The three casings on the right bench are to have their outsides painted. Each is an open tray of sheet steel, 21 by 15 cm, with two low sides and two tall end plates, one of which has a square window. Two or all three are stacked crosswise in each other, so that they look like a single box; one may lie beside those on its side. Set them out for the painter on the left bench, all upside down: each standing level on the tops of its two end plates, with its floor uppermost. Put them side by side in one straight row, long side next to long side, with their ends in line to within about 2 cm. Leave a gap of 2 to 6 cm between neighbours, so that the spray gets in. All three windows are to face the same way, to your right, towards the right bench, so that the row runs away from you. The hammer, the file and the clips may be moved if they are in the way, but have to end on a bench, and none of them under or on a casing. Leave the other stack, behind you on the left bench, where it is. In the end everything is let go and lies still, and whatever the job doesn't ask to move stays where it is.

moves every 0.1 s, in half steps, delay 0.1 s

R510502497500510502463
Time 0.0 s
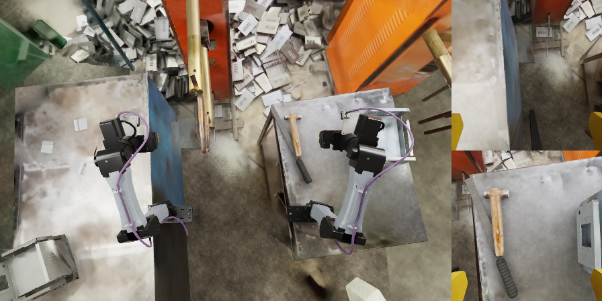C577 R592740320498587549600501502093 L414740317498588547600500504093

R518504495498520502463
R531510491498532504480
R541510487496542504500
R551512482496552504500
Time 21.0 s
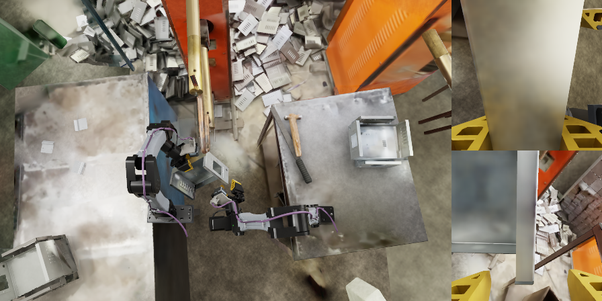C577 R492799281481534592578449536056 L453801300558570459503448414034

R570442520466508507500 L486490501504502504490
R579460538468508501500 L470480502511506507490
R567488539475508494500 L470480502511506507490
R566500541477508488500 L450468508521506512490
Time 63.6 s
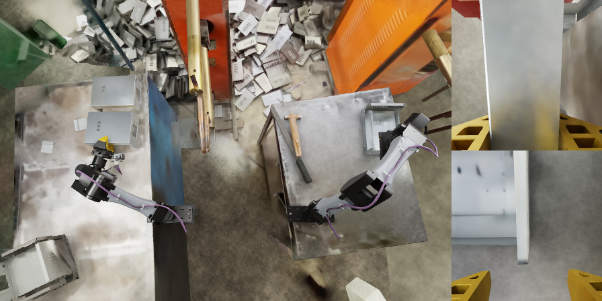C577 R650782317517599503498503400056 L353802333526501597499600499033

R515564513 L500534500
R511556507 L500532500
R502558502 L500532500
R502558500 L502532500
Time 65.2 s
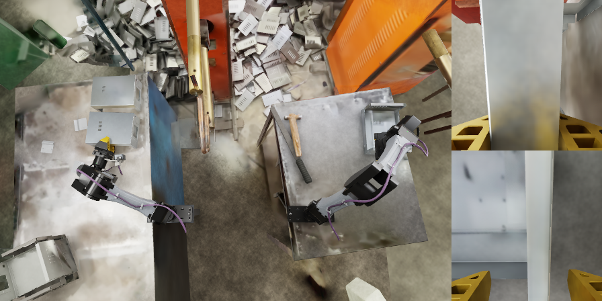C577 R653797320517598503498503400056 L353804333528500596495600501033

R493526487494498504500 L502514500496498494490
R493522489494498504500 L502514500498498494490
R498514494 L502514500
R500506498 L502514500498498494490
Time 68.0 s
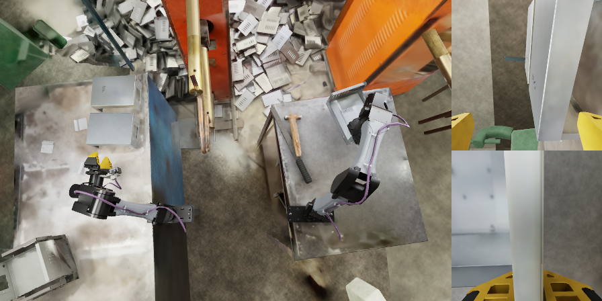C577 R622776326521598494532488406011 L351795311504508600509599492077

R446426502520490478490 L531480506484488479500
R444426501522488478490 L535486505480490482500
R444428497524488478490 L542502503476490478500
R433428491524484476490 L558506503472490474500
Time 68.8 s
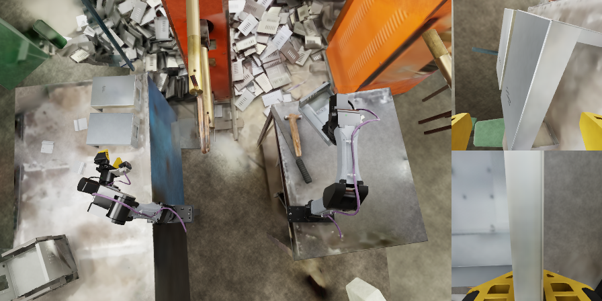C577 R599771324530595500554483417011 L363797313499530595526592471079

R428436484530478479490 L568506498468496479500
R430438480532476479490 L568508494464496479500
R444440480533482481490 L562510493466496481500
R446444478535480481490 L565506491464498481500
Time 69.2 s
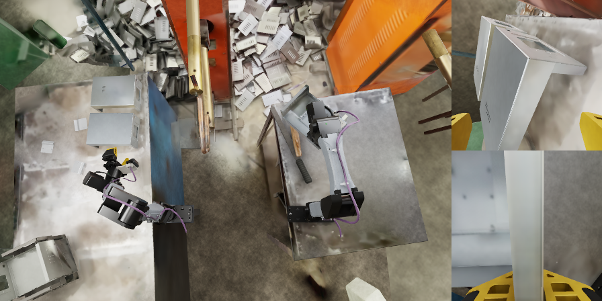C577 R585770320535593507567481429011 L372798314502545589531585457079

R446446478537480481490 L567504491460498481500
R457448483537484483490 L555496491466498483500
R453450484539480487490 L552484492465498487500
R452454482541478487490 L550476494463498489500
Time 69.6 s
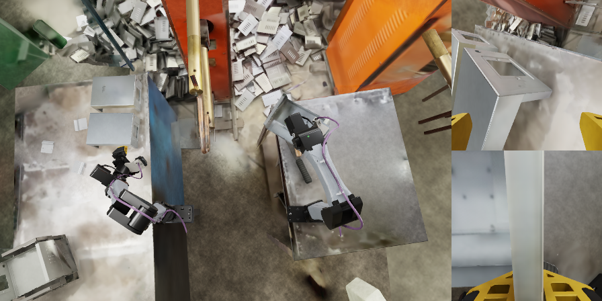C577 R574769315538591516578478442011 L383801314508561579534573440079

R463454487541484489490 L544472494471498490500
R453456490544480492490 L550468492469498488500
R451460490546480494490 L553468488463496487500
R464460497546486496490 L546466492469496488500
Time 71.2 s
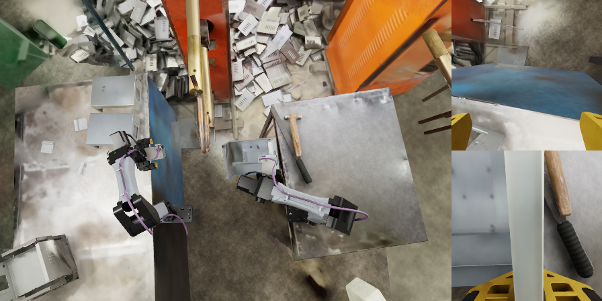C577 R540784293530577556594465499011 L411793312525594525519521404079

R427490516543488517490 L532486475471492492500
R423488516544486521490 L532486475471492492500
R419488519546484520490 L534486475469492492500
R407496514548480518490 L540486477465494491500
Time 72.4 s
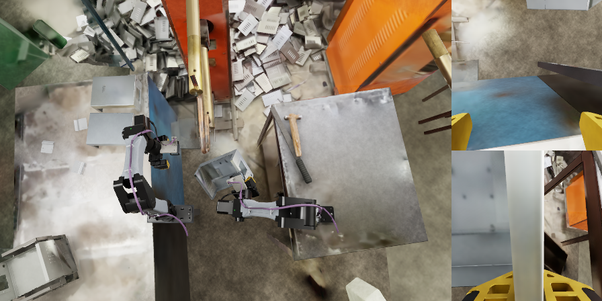C577 R512807288511562577585453525011 L428793309531594484506482402079

R373440512551482536490 L540482471464492497500
R385434513549486538490 L536480471468492499500
R397430512545490536490 L532480473470492498500
R417428511541494537490 L524478474474490498500
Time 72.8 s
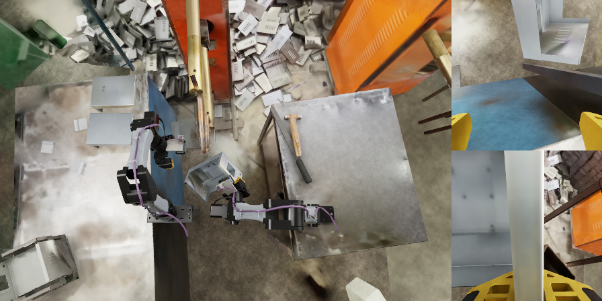C577 R501811288501555583582451531011 L433794308531591472501470405079

R423424510539498537490 L522478476476488498500
R427422510537498537490 L520478476478488500500
R426420508537500537490 L522478476480488500500
R430420508535500537490 L522478476480488498500
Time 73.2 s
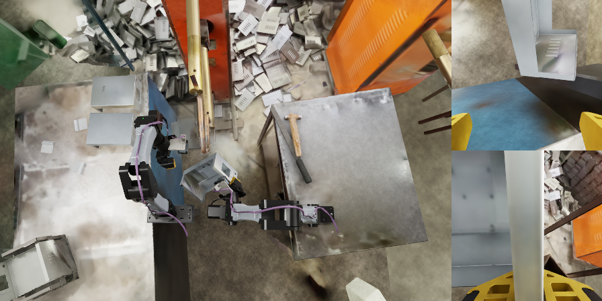C577 R496811288497551586580450533011 L435794307530589466500465407079

R430420506535502539490 L520478478480488498500
R432420506535502539490 L520478478480488498500
R434420505535502539490 L522478478480488498500
R440420505533504539490 L520476478482488497500
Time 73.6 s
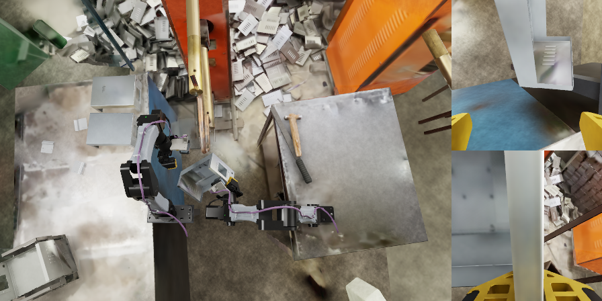C577 R492811288495548587579449533011 L437794307529588463499461408079

R446418504531504540490 L516476481484486497500
R450418504529506540490 L515476483486486497500
R452420504527506540490 L515478483486486497500
R454420504527506540490 L515478483486486497500
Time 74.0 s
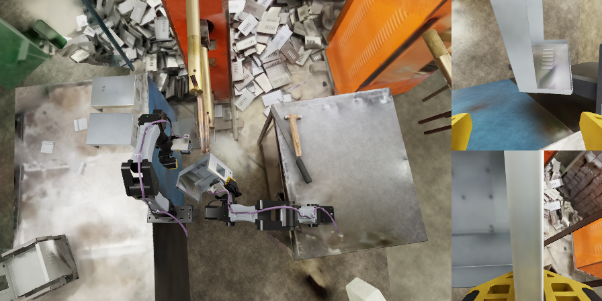C577 R491811288493547588579448533011 L437794306529588461498460408079

R454420504527506540490 L515478483486486497500
R460424505527506538490 L513480483488488497500
R473434508523508532490 L507486487490492499500
R489448511520508522490 L503492490494496500500
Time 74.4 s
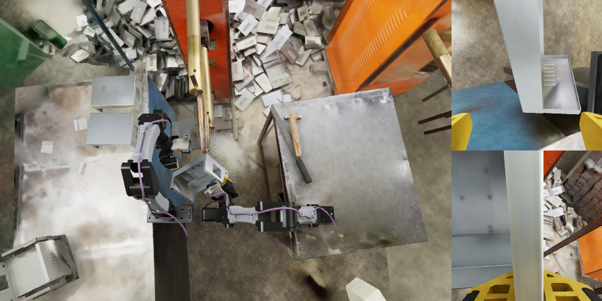C577 R486807287489542590583454532011 L439792305532585459502456410079

R499460512515508513490 L502494496
R503468510511506507490
R502476506506504505490
R504482504
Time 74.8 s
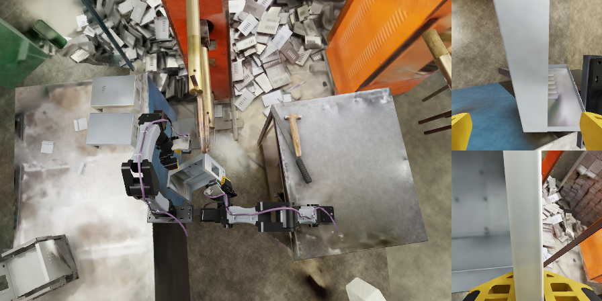C577 R485804288489535593587458526011 L439791304532584457504454412079

R504488502
R504492502
R504498502
R504502502
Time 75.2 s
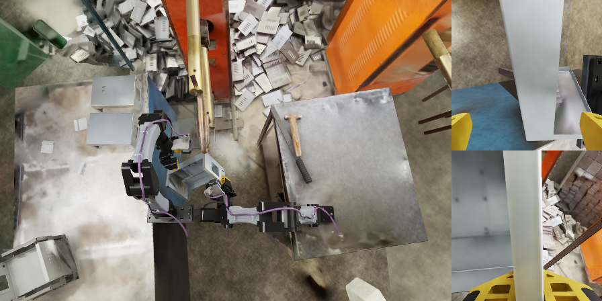C577 R485801289488534593588460525011 L439791304532584457504454412079

R504506502
R504504500
R502504500
R502504500
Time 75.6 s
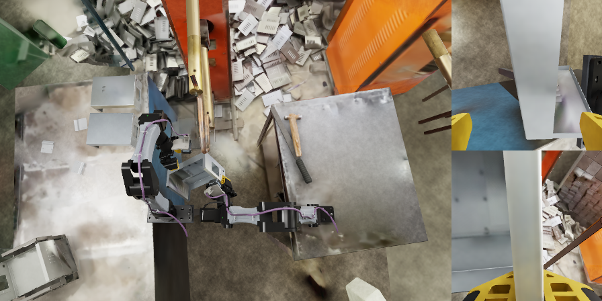C577 R485801289489534594588459525011 L439791304532584457504454412079

R500504500
hold
L500508494500496500500
L503516486496492502500
L508532475494490502500
L512540469494488502500
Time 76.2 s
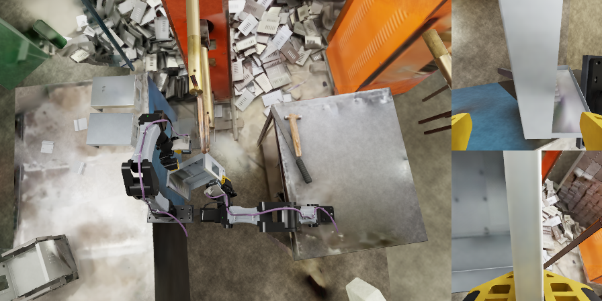C577 R485801289489534594588459525011 L439792303532584456505452412079

L512536477498490500500
L513530487504492500500
L513526491506494500500
L515526489504494498500
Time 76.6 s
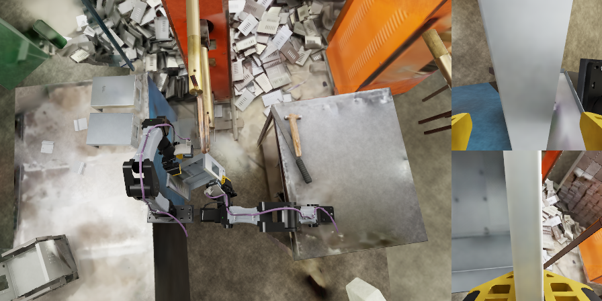C577 R485801289489534594588459525011 L440797298532582453508449415079

L513524491504494498500
L512518495504494498500
L509516493504496498500
L511514491
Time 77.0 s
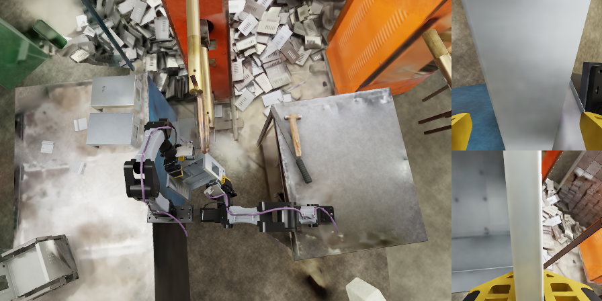C577 R485801289489534593588459525011 L442800297533582454508448415079

L511516487
L511514487
L509510491
L508508495
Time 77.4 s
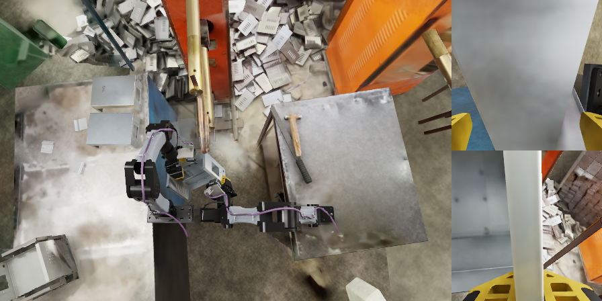C577 R485802289489534593588459526011 L442801295533582453508448415079

L506506498
L506506498
L506504498
L506504496
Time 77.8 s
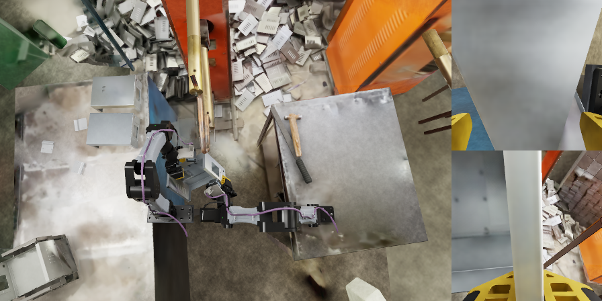C577 R485802289489534593587459526011 L443802295533583454508449414079

L504502498
hold
hold
hold
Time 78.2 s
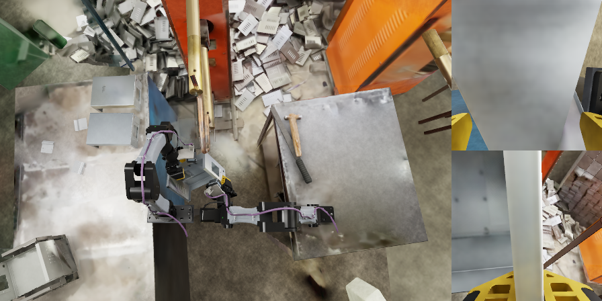C577 R485802289489534593587459526011 L443802295534583455509450414079

hold
hold
L500500498498500500460
L500500498498500500460
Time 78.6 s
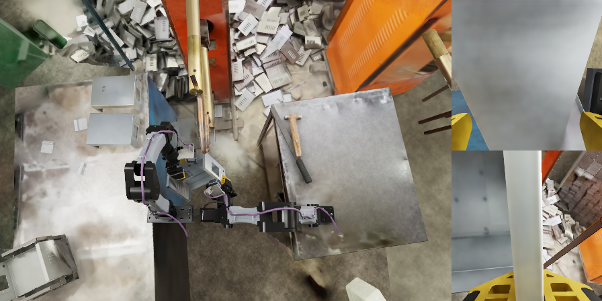C577 R485802289489534593587459526011 L443802295534583455509450414070

L500500498498500500460
L500500498498500500460
L500500498498502500466
L500500498498502500467
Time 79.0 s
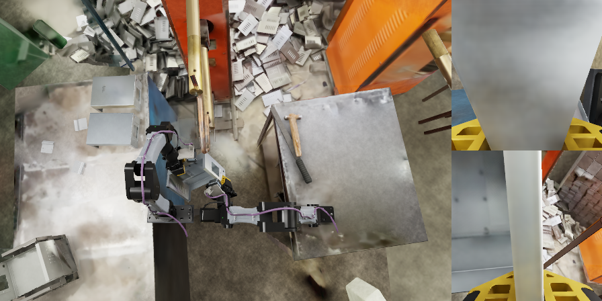C577 R485802289489534593587459526011 L443802295534583456510450414033

L500500498498502500467
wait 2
R500500500500500500540
R500500500500500500540
R504504498500498496535
R510518497495496486508 L502496494
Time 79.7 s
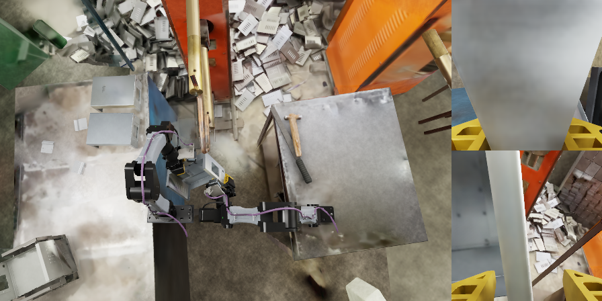C577 R484799289488531594591465523050 L443803296533584457510451413033

R512524497495496482500 L503494492494500496490
R512524497495496482500 L503494492494500496490
R512524495495496482500 L503494492494500496490
R510524497495496484500 L503494492
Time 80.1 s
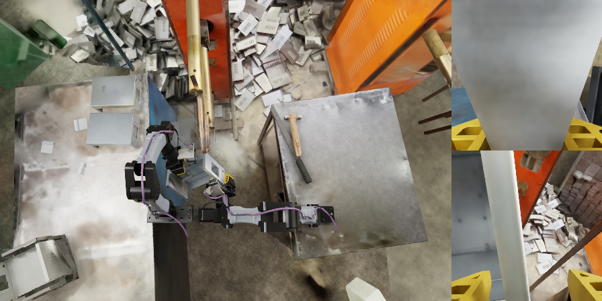C577 R483798289487531594591465523056 L443803296533584456509451413033

R519522482495498482500 L504492494
R528516470495500482500 L504492494
R522504446495500488500 L504494498
R508488425 L502494500
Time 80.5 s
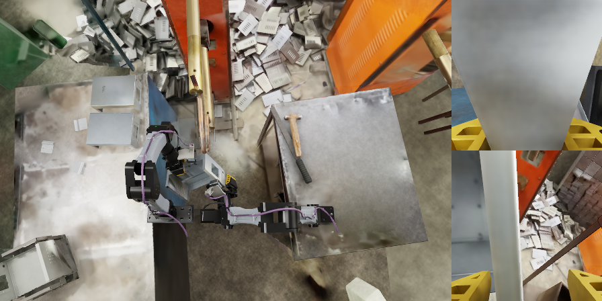C577 R486800287489534594588459525056 L443803295533583455509449414033

R504480425 L490484505508498499490
R513486435502502498500 L479474508514498503490
R523506464501504492500 L461456511527498506490
R523516484503504490500 L443438519539496511490
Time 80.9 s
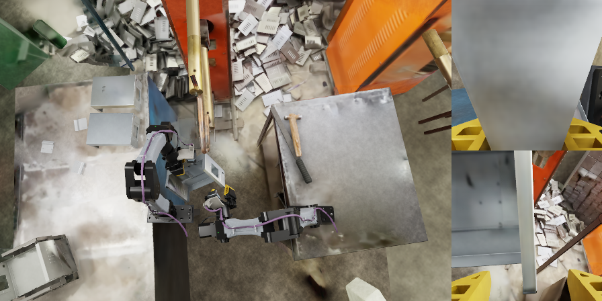C577 R484795275486535593588462528056 L442802295533583455508450414033

R516516497502504494500 L427426520549494516490
R508516499502504496500 L421426516552494520490
R504516498 L435448511540496519490
R504516498 L435450509540494521490
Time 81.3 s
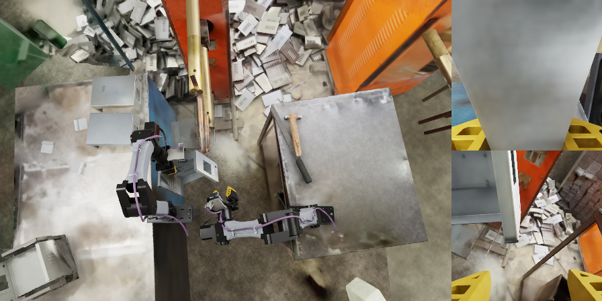C577 R487795275487535593588461527056 L434791297533591474514468406033

R502514498 L429450512544490523490
R500506498 L437458515540490521490
R498500496 L431454516546488524490
R498498496 L427452518548486526490
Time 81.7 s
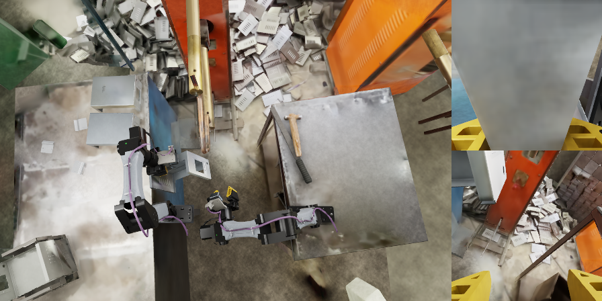C577 R487797275489535593588459525056 L427784296529595489521483404033

L415446519557480530490
L407444520561476533490
L407448522561476535490
L404454528561474535490
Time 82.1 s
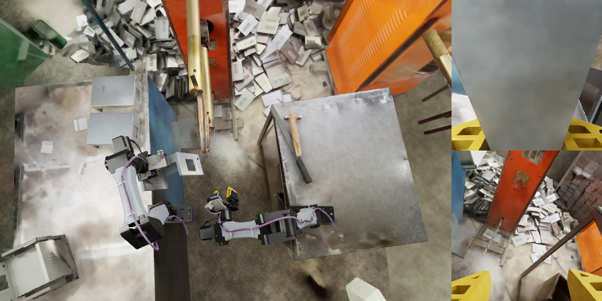C577 R487796274489535593588459526056 L418777294523597511532503405033

L401458536561474535490
L395458545565474537490
L388454553569474539490
L378450558574474542490
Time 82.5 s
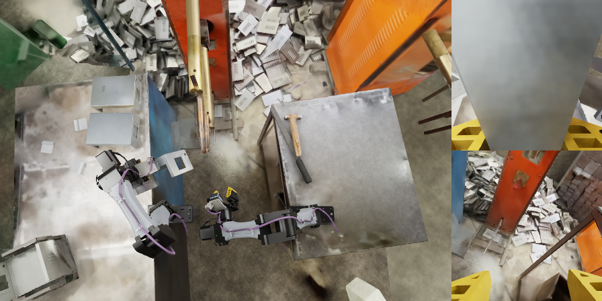C577 R487796274489535593588459526056 L408773291512595530545521413033

L370448559574476546490
L362444559576478548490
L382444558564486547490
L378440554562488551490
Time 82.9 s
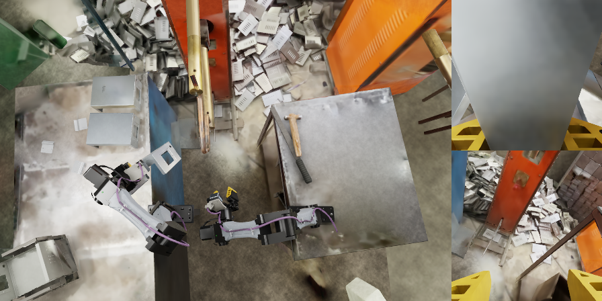C577 R487796274489535593588459526056 L396773291501587549556540427033

L372436549565490553490
L377438540560488551490
L366436531561488555490
L364436527561492557490
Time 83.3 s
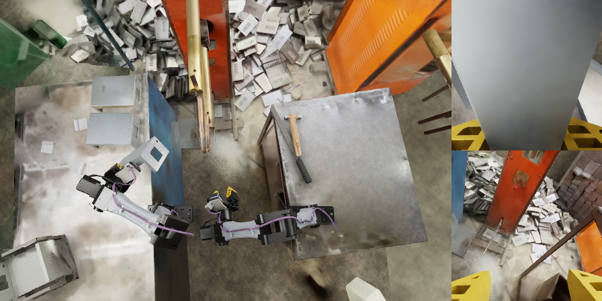C577 R487796274489535593588459526056 L386772292491578562559554440033

L369438523557492556490
L366440511555494560490
L368440503555496564490
L377438498551496562490
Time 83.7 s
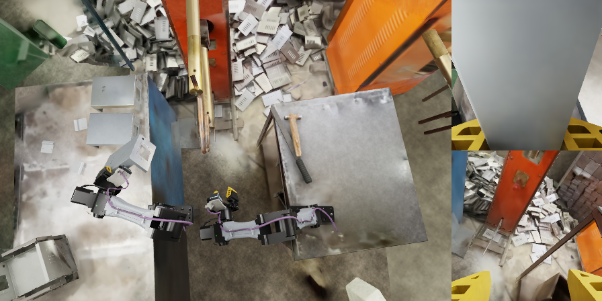C577 R487796274489535593588459526056 L374774291481565574559567456033

L380442486550500566490
L388440477550502570490
L402440476546504567490
L411448467542506573490
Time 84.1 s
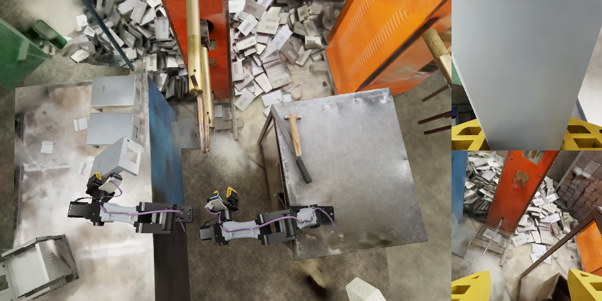C577 R487796274489535593588459526056 L362777286471549582556578473033

L420450458542510577490
L435448463536510573490
L446458458530512576490
L456462457527516580490
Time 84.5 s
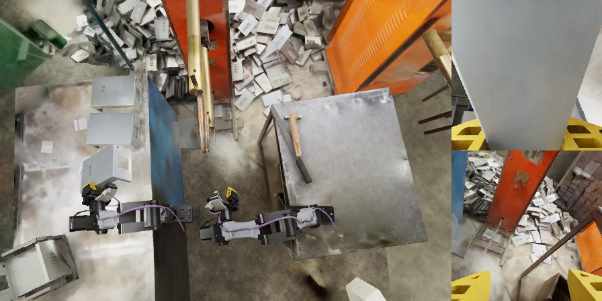C577 R487796274489535593588459526056 L353781279464531588548587489033

L465480463524520578490
L471496470516520575490
L480502498510526573490
L483510515508530570490
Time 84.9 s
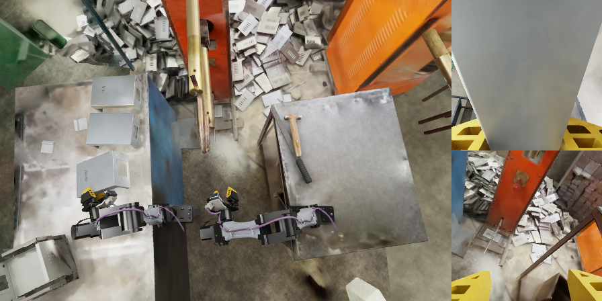C577 R487796274489535593588459526056 L348787274463515592533594498033

L487516533503530566490
L489510543499526560490
L492500551499526558490
L492488545498522554490
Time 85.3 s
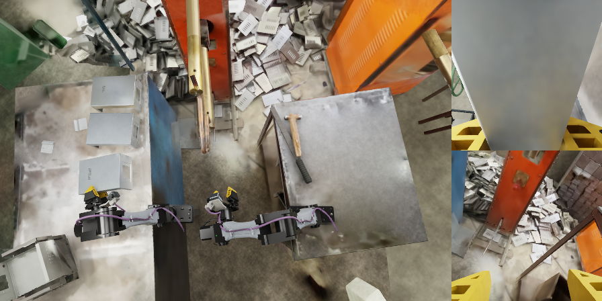C577 R487796274489535593588459526056 L346797278471507595523597499033

L488466523498514550490
L483460513498508548490
L487464511497504542490
L491476513497504536490
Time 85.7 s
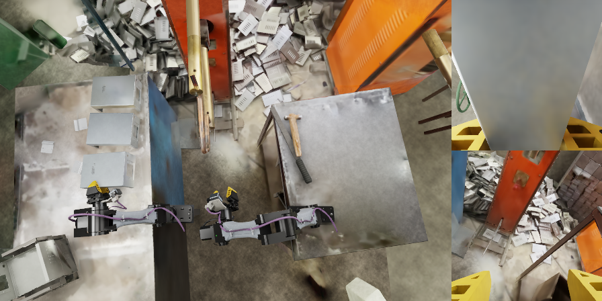C577 R487796274489535593588459526056 L346800282478505597514599499033

L493480513497504532490
L491480511497502534490
L489482511497502534490
L489486511499502532490
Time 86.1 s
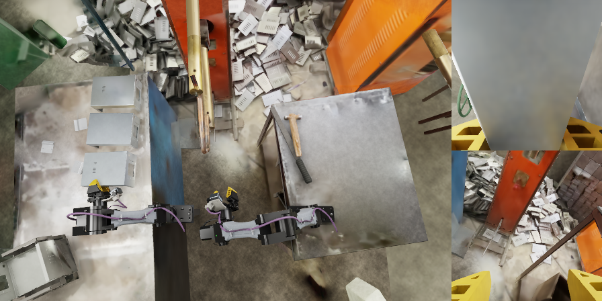C577 R487796274489535593588459526056 L346801284480505598513599498033

L489480509497500534490
L489476507498498530490
L488474505498496526490
L488474503498496526490
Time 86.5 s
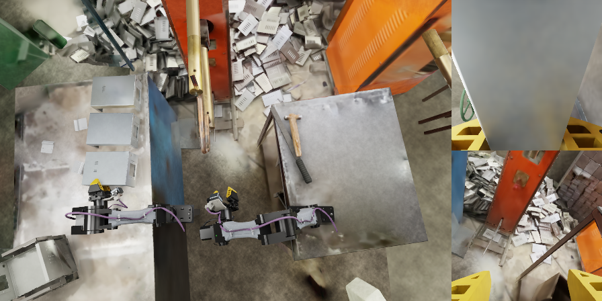C577 R487796274489535593588459526056 L346803285482504598509600498033

L488472503498496524490
L488472503498496524490
L488472501498496524490
L488474499496494526490
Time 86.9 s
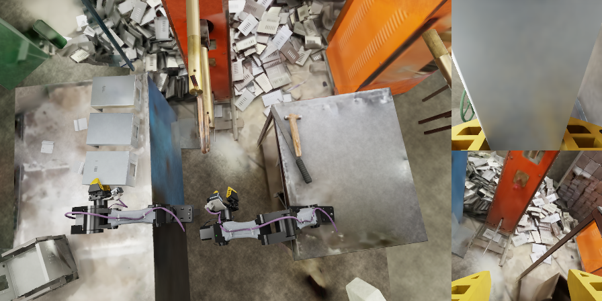C577 R487796274489535593588459526056 L346802285483503598510599498033

L488476497496494526490
L490476499496496526490
L494476498498498526490
L496476498498500524490
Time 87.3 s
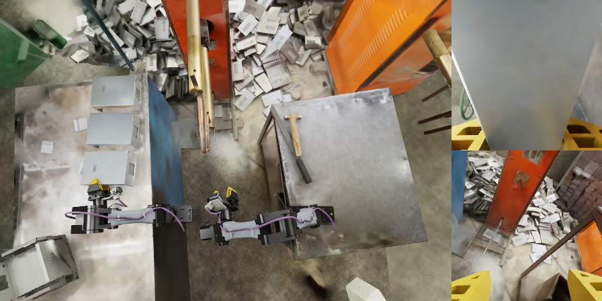C577 R487796274489535593588459526056 L345802285480504598509600498033

L498478500498500522490
L500484500499500514490
L500486500499500514490
L498488498499500510490
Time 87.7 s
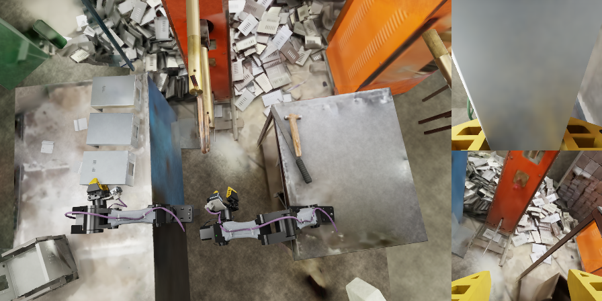C577 R487796274489535593588459526056 L345801285480503598502600497033

L498492500
L498496500
hold
L500504500
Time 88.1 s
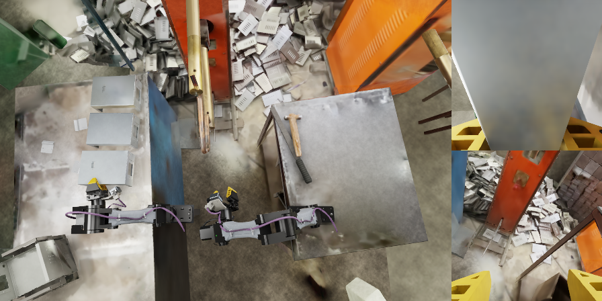C577 R487796274489535593588459526056 L345799285480502598497600497033

L500504500
L500504500
hold
hold
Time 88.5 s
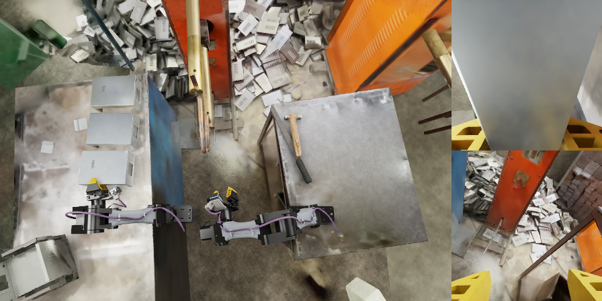C577 R487796274489535593588459526056 L345799285480503598498600497033

hold
hold
hold
L500506498
